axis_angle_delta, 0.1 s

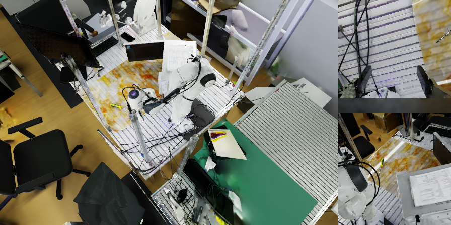R 115 301 274, 1 0 -100, 97 -25 0, 81. Camera -579 590 1745, 35 -29 -89, -64 -77 0

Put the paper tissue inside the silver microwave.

position: -9.8 2.4 -1.5; rotation: 0.03 -0.02 1.00 5.0; gripper: 8.1
